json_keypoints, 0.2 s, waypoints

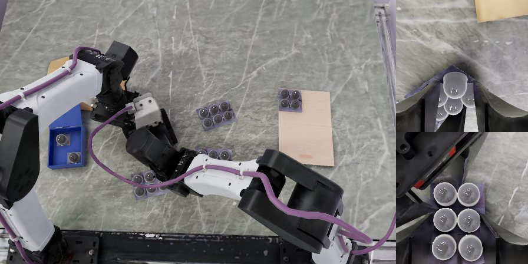R 292 115 32, 76 40 -52, 48 -88 1, 50. L 316 149 30, -1 0 -100, 97 -25 -1, 36. Camera 15 -10 833, 33 0 -94, 3 -100 1
{"right": {"points": [201.0, 66.5, 94.4, 275.0, 145.6, 32.0, 308.4, 83.9, 32.8]}, "left": {"points": [316.7, 148.5, 150.0, 343.2, 141.7, 29.8, 288.6, 156.0, 30.2]}}

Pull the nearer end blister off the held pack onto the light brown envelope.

{"right": {"points": [200.2, 66.7, 93.6, 276.2, 143.7, 32.5, 306.8, 86.7, 32.9]}, "left": {"points": [316.7, 148.8, 150.0, 340.4, 142.4, 29.9, 291.5, 155.3, 30.2]}}
